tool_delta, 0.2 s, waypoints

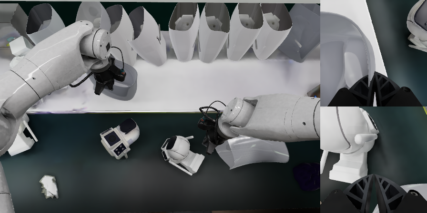R 188 744 177, -24 97 -7, 44 17 88, 3. L -187 656 374, 0 100 1, -26 1 -96, 3. Camera 856, 1 91 41, 100 -1 0

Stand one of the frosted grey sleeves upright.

R501501500500500500499 L500501494499499500497
